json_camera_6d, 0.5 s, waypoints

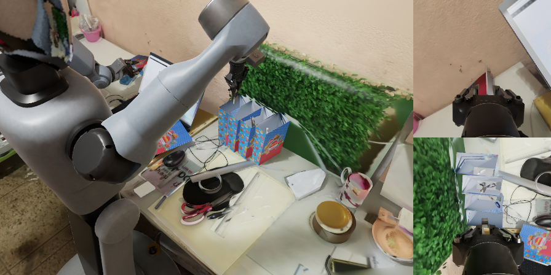R 108 -172 1133, 4 49 87, -73 61 -32, 17. L -342 -372 1558, 40 -37 84, 60 80 7, 34. Camera 957, 0 -70 -72
{"right": {"position": [0.108, -0.172, 1.133], "rotation": [0.686, 0.619, -0.381, -0.726, 0.611, -0.315], "gripper": 0.017}, "left": {"position": [-0.342, -0.372, 1.558], "rotation": [0.698, -0.475, -0.536, 0.596, 0.800, 0.067], "gripper": 0.034}}

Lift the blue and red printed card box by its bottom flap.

{"right": {"position": [0.111, -0.119, 1.220], "rotation": [0.687, 0.577, -0.442, -0.723, 0.609, -0.327], "gripper": 0.000}, "left": {"position": [-0.320, -0.386, 1.605], "rotation": [0.707, -0.459, -0.539, 0.587, 0.805, 0.085], "gripper": 0.024}}
